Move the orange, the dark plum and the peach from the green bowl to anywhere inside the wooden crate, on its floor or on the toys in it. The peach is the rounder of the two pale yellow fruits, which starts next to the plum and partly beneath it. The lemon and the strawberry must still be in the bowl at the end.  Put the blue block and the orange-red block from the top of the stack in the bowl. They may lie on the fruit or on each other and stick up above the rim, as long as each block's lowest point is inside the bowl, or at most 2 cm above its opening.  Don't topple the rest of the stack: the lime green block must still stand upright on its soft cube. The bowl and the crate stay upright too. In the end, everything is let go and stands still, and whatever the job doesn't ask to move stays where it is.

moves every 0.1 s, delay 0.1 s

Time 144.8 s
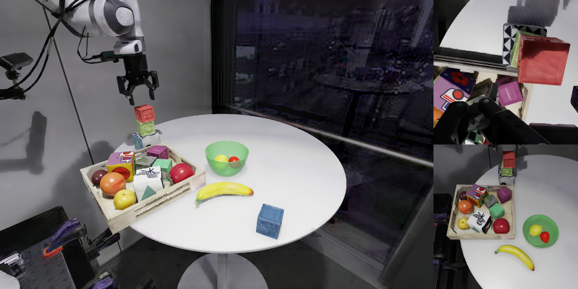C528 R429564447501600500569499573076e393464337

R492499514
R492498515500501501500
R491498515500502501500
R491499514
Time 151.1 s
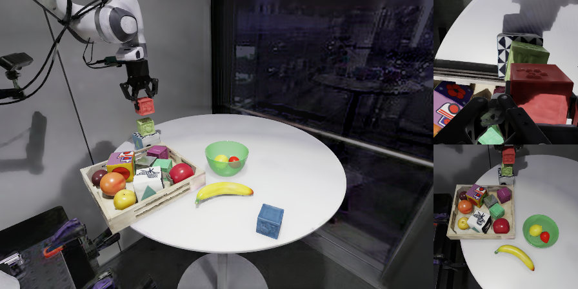C528 R429569451500600500572500570048e395466341

R540511477
R540512475
R539512475
R539513476
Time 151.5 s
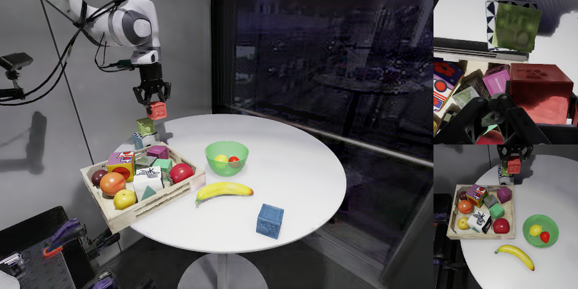C528 R442571444499600499572502569048e398467340

R528510482
R528510482
R529510481
R534511479
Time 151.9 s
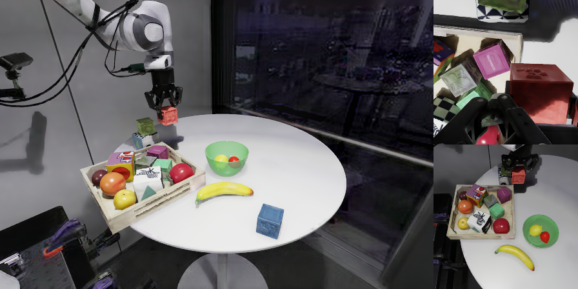C528 R453574438499600499572502569048e401467339

R528510482
R530511482
R531511481501499499490
R535512479
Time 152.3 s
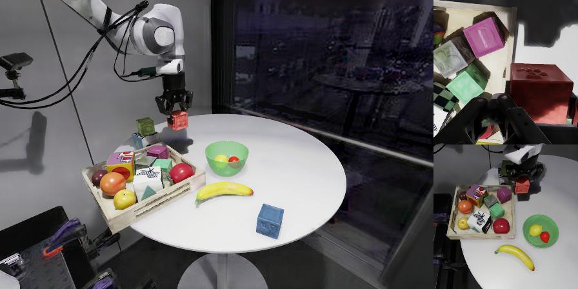C528 R463576432499600499572502569048e403467339

R529510484
R531509484
R533509485
R538509483
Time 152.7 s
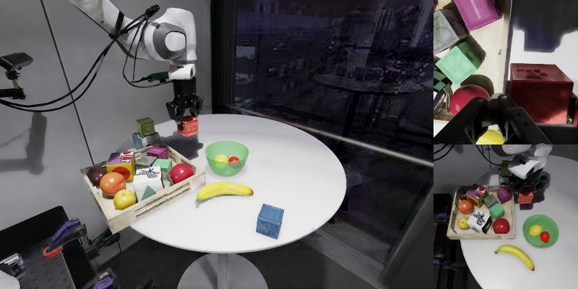C528 R472579426499600498571502570048e406468338

R531508488
R533508487
R535509487
R540510485
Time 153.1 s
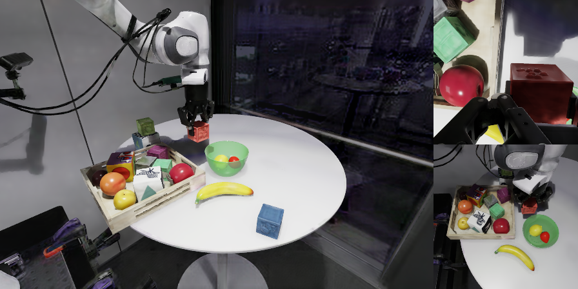C528 R482582420499600498571502570048e410470338

R533508489
R535509489
R537509489
R541509487
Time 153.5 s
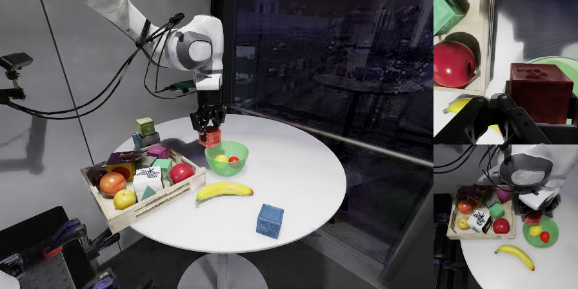C528 R492584415499600498571502570048e414472338

R535508490
R535511489
R532512490
R530513491
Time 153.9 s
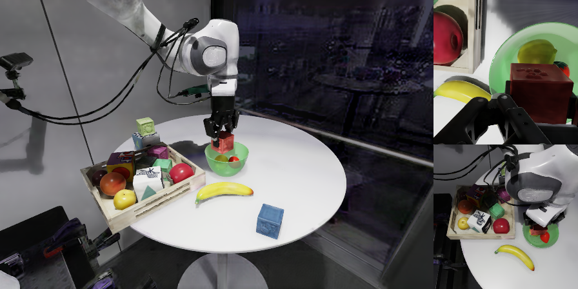C528 R503587410499600498571502570048e419475339

R523516495
R516518499
R510517502
R507515503
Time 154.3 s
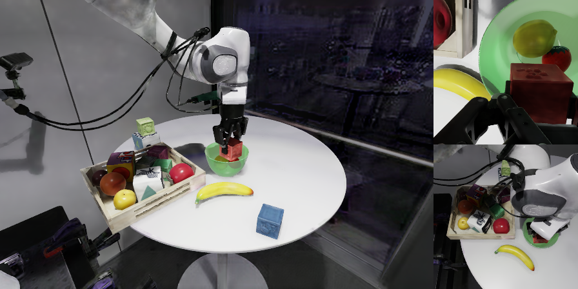C528 R509592407498600498571503570048e423478339

R506512502
R505509501
R504508501
R503508501
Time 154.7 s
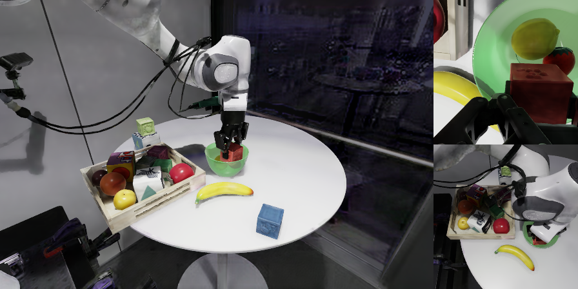C528 R509596407498600498571503570048e425480340

R502509500
R501507500
R501504500
R501502500
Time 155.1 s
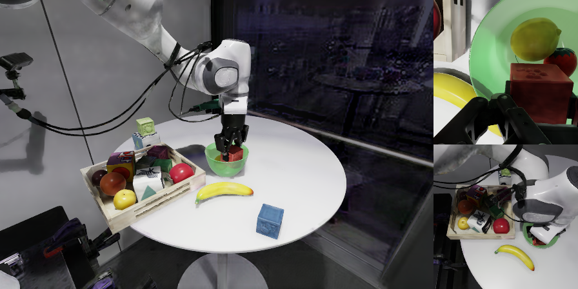C528 R509598407498600498571503570048e425480341

hold
R501500500502499498514
R501500500502499498514
R500500499501500498514
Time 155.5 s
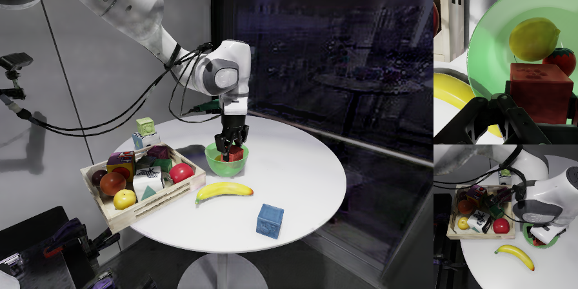C528 R510598407499600499571502570051e425481341

R498500497501500499509
R497499497
R497498498
R497497498
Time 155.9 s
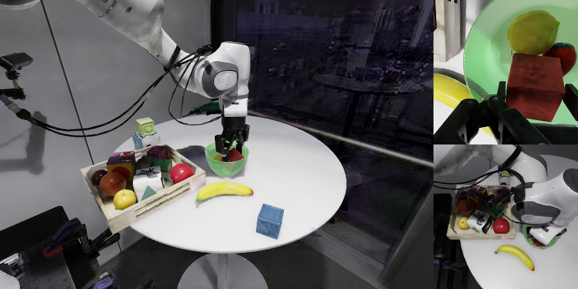C528 R510599407500600500571500570063e425481341

R498496498
R498496498
R498496499
R499498499
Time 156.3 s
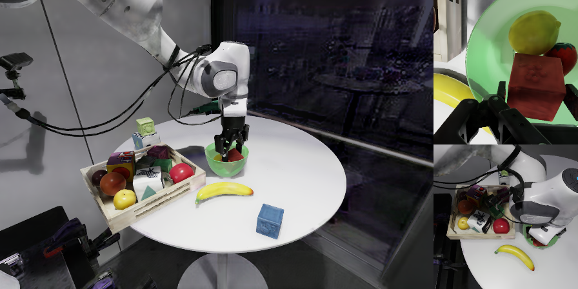C528 R510598407500600500571500570063e425480340

hold
hold
hold
hold
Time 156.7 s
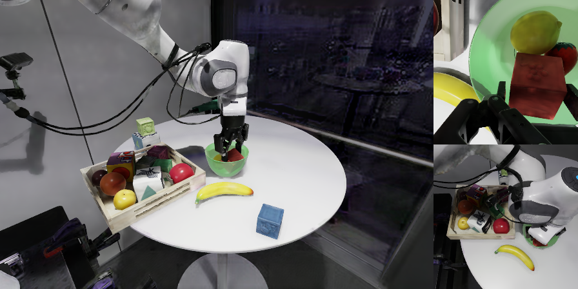C528 R510598406500600500571500571063e424479340

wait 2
R499489500
R498478499
R500466492500499500500
R502457485499498501500
R507467472499496501500
R512481462499494501500
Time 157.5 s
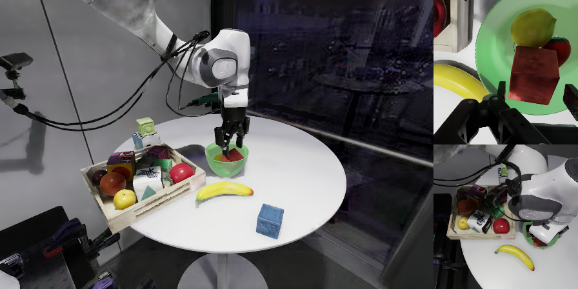C528 R511590405501600501570499572063e423477338

R513495460499494501500
R512508457499494501514
R512513458499494501514
R513514459499494500513
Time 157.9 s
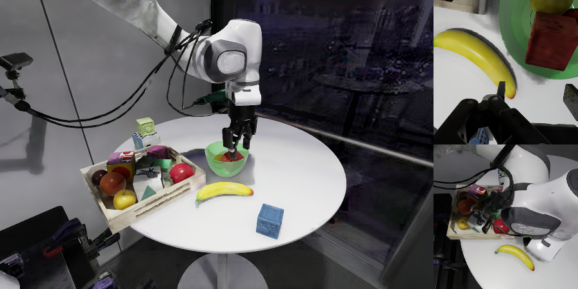C528 R515587393500600500565500576069e422474333

R509510470500495500500
R510508470500495500500
R511508468500494499500
R514509463500493499500
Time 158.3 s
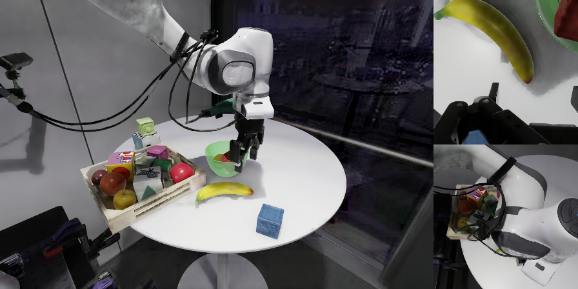C528 R519591381499600500560501580076e424474330

R511507470500495499500
R512505468500495499500
R513504466500495499500
R515503462500493499500
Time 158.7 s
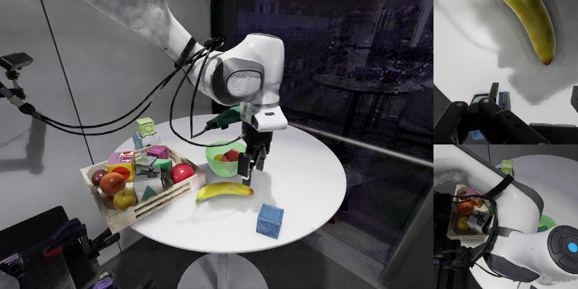C528 R523594371499600499555501583076e425474327

R512502470501495500500
R511502471501495500500
R510502475500496499500
R510503477500496499500
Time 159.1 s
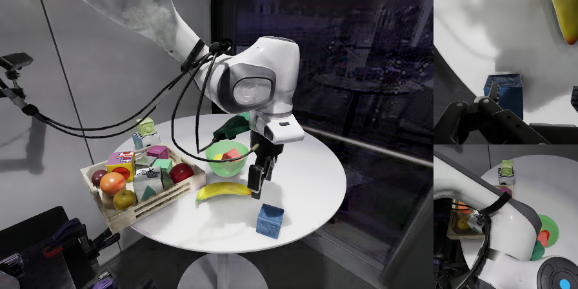C528 R527595360499600500551500586076e426474324

R509503480500496499500
R508503483500496499500
R507503488
R506503491
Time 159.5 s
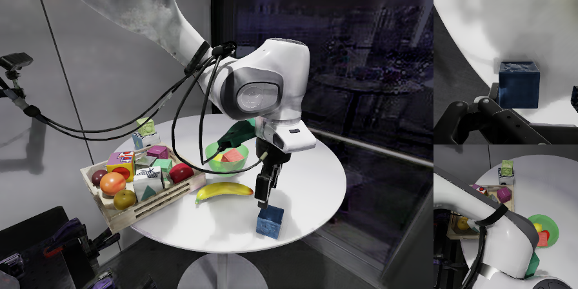C528 R529595353499600500547500588076e427474322

R506503493
R506503493500498500500
R507503492
R507503491
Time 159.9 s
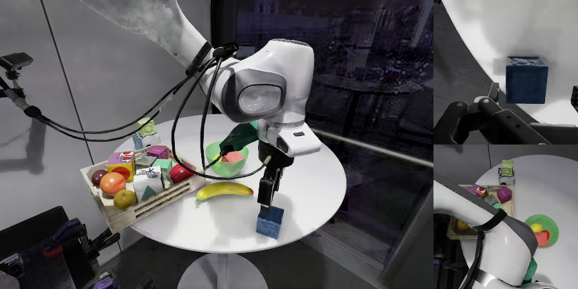C528 R530595350500600500546500589076e427474321

R507504493
R506504496
R505504499
R504504501
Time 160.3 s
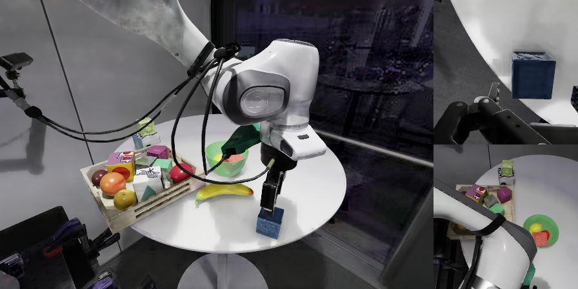C528 R530595348500600500545500589076e428474321

R504504502
R504504502
R504503502
R504503502
R505502502
R504500502
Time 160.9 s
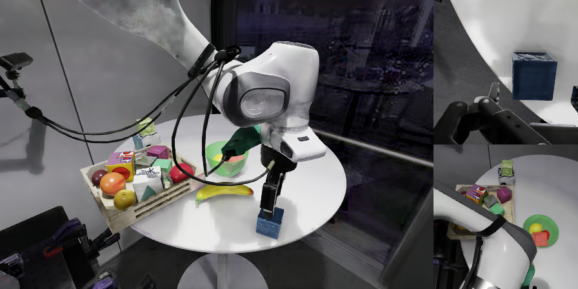C528 R530596348499600500545500589076e428474321

R504499502
R502499501
hold
hold
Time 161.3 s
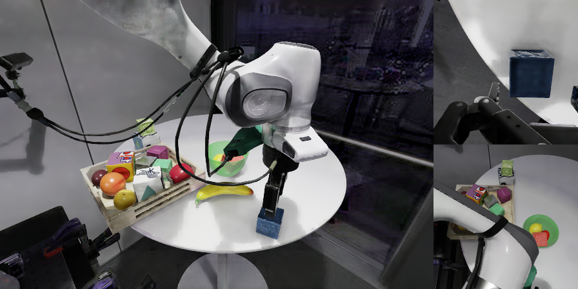C528 R532596348500600500545500589076e429475321

hold
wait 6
R499514500500498500500
R500527501500497500500
R500535501
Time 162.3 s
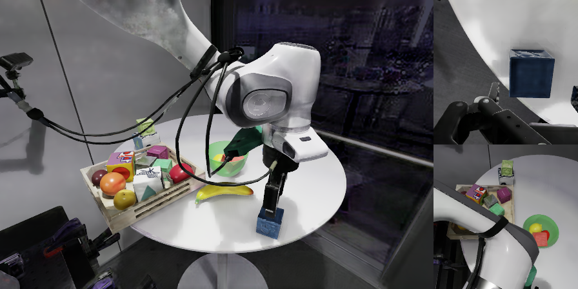C528 R531597348499600500544500590076e429476321

R501537501
R500531501
R499524500
R499513500
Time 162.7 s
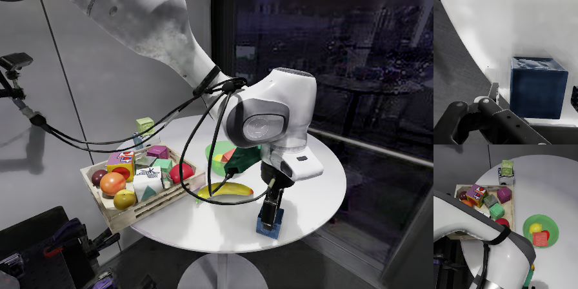C528 R531608348498600500543501590076e433479323

R499505500
R500500501
hold
R498499500
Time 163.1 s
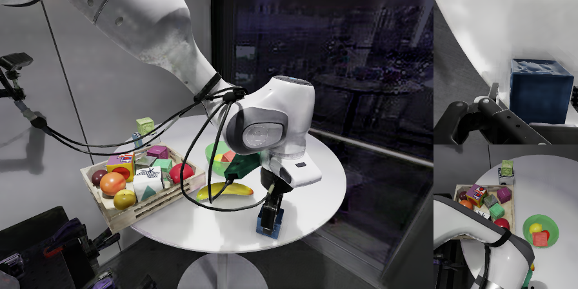C528 R531610348499600500543501590076e434481323

R497499500
R497499500500500500460
R497498500500500500460
R498497500500500500460
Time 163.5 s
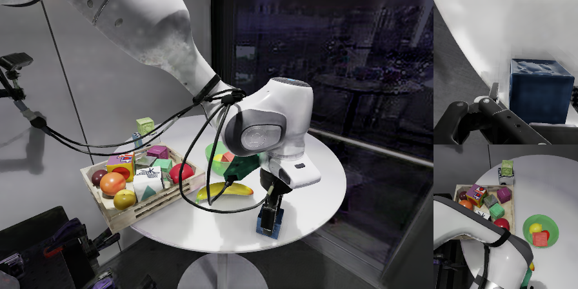C528 R531611348500600500543500590068e434480323

R498496500500500500469
R498497500500500500481
R498498500500500500481
R499498500500500500481
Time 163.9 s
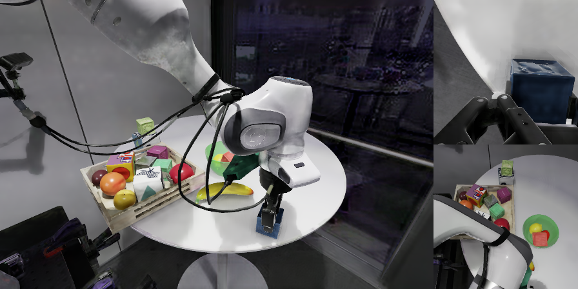C528 R531610348500600500543500591048e434480323

hold
hold
hold
hold
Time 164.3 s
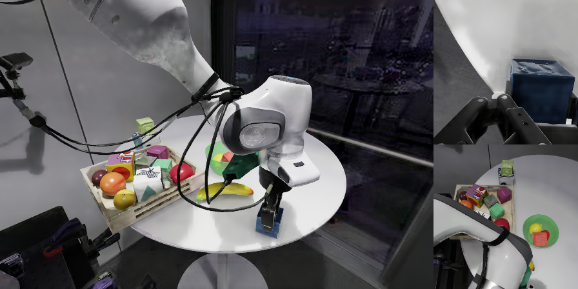C528 R531610348500600500542500591048e434480323

R498494499
R496487498
R496475498
R496466498
R496463498
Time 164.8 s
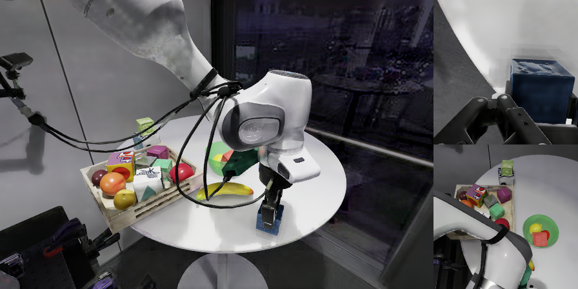C528 R531606348501600500542499591048e432478322

R496464498
R496477498
R496489497
R497498497
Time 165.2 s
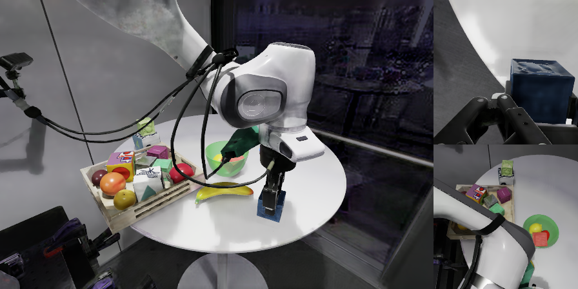C528 R531596349501600501542499591048e428474321

R498503497
R499503498
R500502498
R500501498
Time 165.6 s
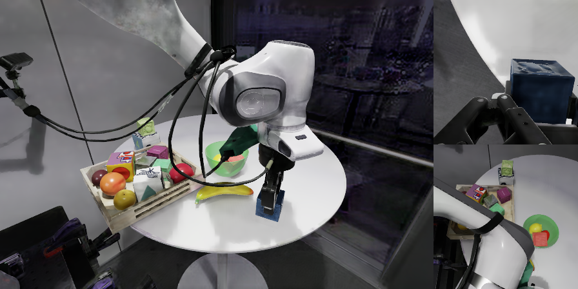C528 R530596348501600501543499591048e427474321

hold
R502501500
R502500501
R503500501
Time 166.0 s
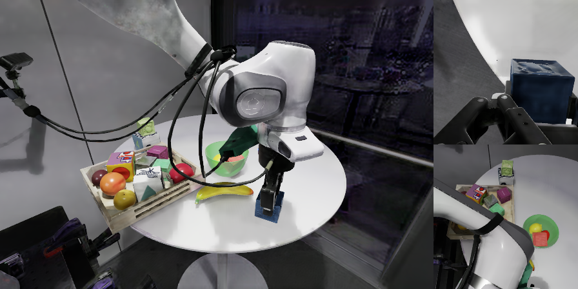C528 R529596348500600500543500590048e427474321

R503500501
R503500501
R503501501
R503501500
R502502500
R502502500
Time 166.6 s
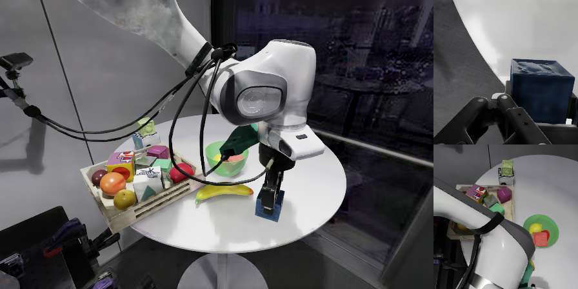C528 R530595348500600500543500591048e427474321

R501503500
R501502501
R501502500
hold
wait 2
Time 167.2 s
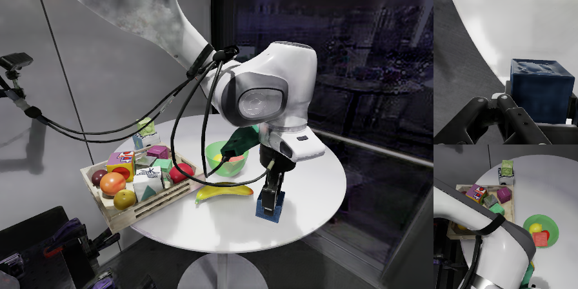C528 R530596348500600500542500591048e427474321

hold
R496496510
R491493520500501500490
R485489532500502500490
R480486540500504500490
R476483543500505500490
R480484531500505500490
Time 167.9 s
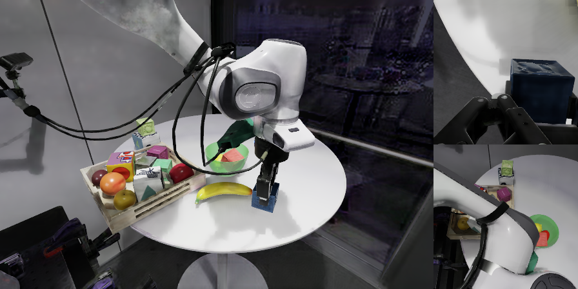C528 R528595357500600500542500591048e426474324

R479481529500505500490
R478480529500505500490
R476479534500506500490
R478481529500505500490
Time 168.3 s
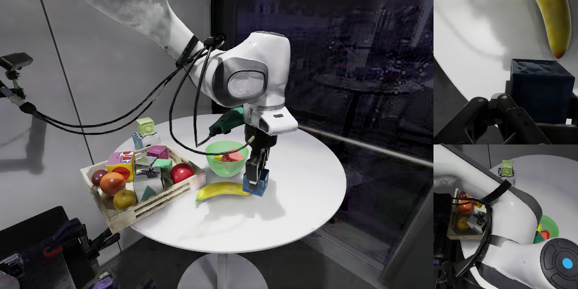C528 R523592368500600500545500590048e424473327

R477481531499505500490
R477481532499505500490
R476480535499506500490
R480482529499505499490
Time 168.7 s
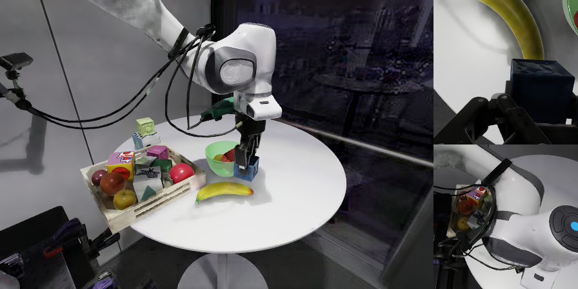C528 R518589379499600501547500588048e421472329

R479482529499505499490
R479481530499505499490
R477480533499505499490
R481482527499504499490
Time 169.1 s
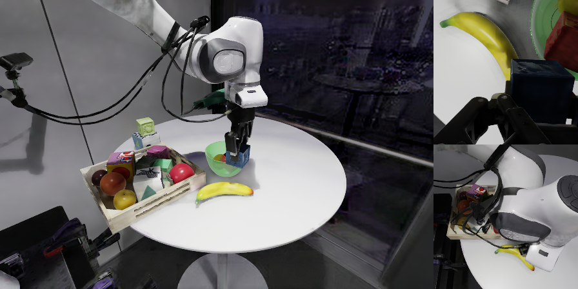C528 R513585390499600501550499587048e419472332

R480481528498505499490
R480481528498505499490
R479480532498505499490
R483483526498504498490
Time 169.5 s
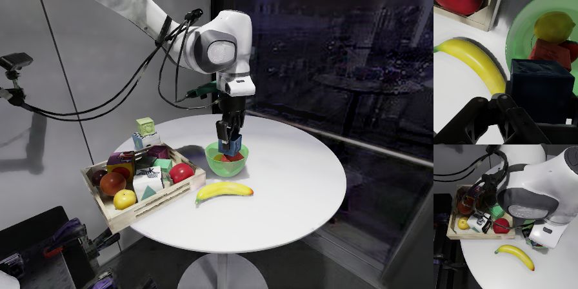C528 R507582401498600502552499585048e417472334

R483484527498505498490
R484484529498505498490
R485485528498505499490
R489489525498504498490
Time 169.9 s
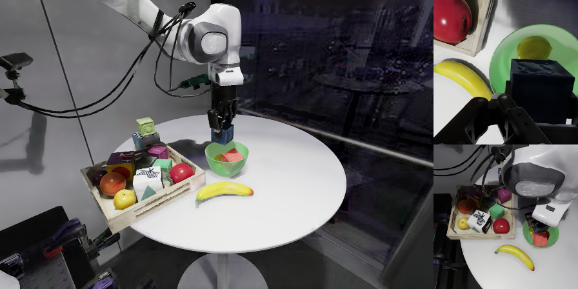C528 R502578411498600502555499584048e416472337

R494495521497504498490
R499515512497503498490
R502530505497503499490
R504536501498503499490
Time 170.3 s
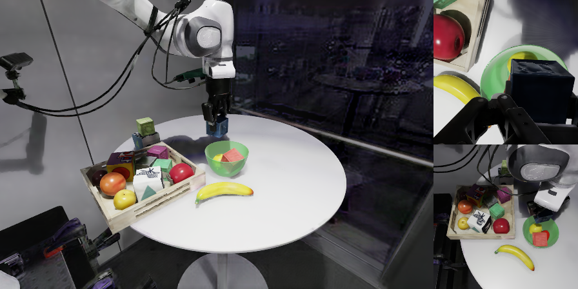C528 R498577418498600501556500583048e415473339

R507535500499502498490
R506530500499502497490
R505523499499502497490
R504517498499502497490
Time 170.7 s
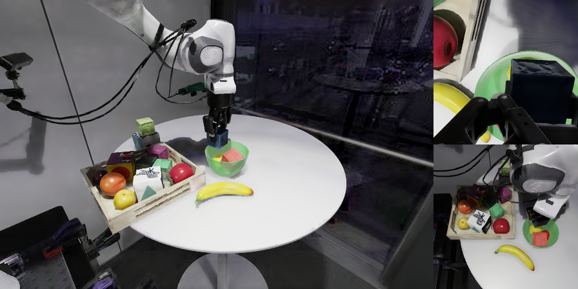C528 R498587418497600500556501583048e418476342

R504513498500502497490
R503508498500502496490
R502507497500502496490
R501508496499502497490
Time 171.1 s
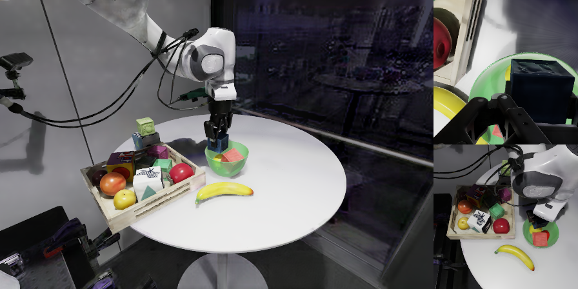C528 R499591419497600501556501583048e420478343

R500510495499502497490
R500511495499502497490
R500510495499502497490
R500507495499502497490
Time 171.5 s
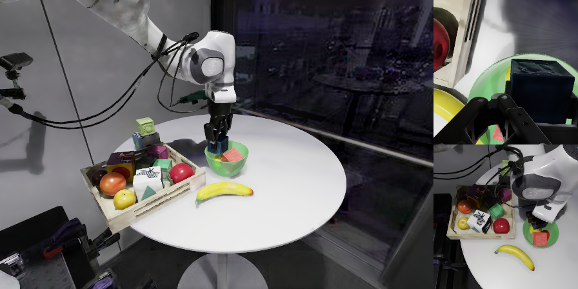C528 R499593419497600500556501583048e420478343

R500504495499502497490
R501502496500502496490
R501501496500502496490
R499501496500502497514
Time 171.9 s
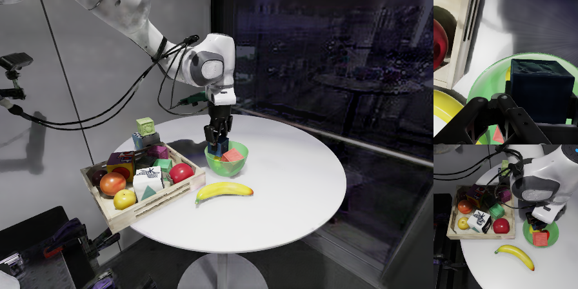C528 R499595418498600500557501582048e420479344

R497499496500501499514
R497496498500500500514
R497495498500500500509
R498494498
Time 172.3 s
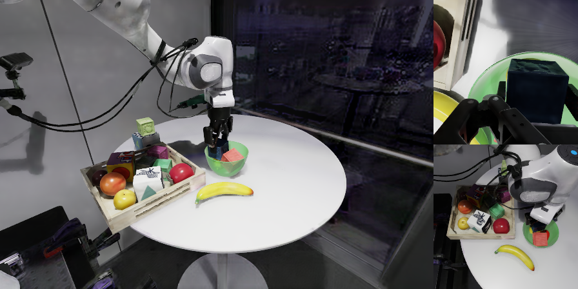C528 R499596418500600500557500582062e420478344

R498496498
R499498498
R499500498
R500502499
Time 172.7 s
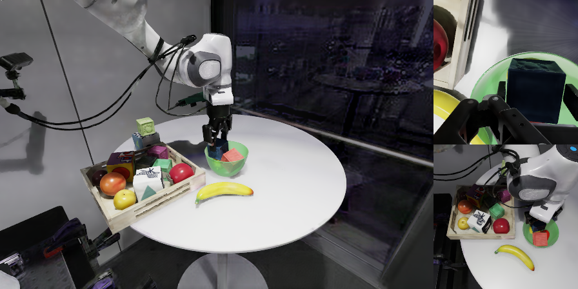C528 R499594418500600500558500582063e420478343

hold
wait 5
R500489499
R499477498
R499455499500500500521
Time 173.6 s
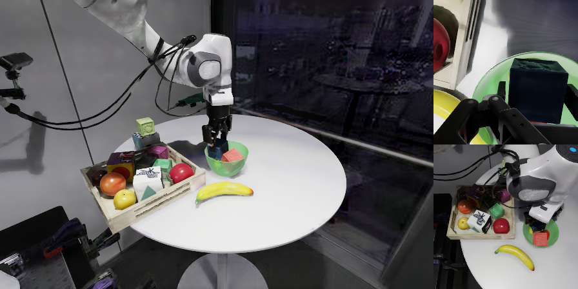C528 R498594417500600500558500582063e419477342

R499435499500500500521
R501434501500500500520
R502441503501500500508
R502464503
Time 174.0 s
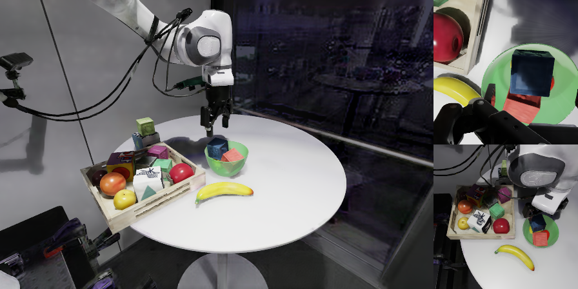C528 R498578417500600499558501582083e416473339

R502485503
R501498503
R501502503
R501502504
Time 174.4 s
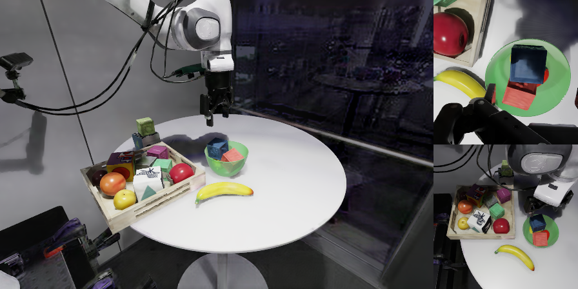C528 R499571416501600499558500582083e414471338

R501502504
R501502504
R501502504
R501502504
R501501504
R502500504
R501500503
